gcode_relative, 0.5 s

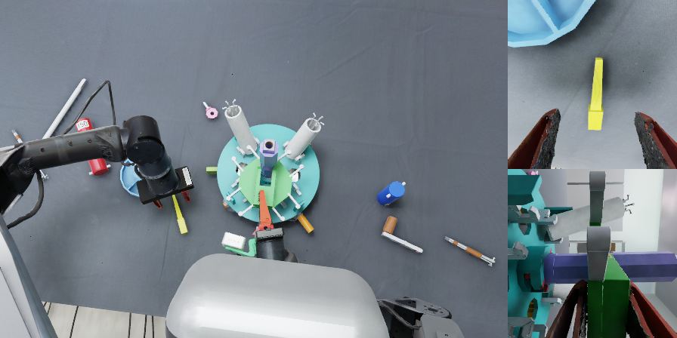R 339 20 139, 97 25 0, 1 -2 100, 22. L 332 214 48, -27 -12 -96, 41 -91 -1, 52. Camera 159 23 1027, 26 3 -96, 10 -99 0

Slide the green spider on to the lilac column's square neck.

T1 G91 G1 X6.9 Y-2.5 Z-0.2 A-0.2 B-0.6 C0.1 S8.3
T2 G91 G1 X0.0 Y0.0 Z0.0 A0.0 B0.0 C0.0 S52.0
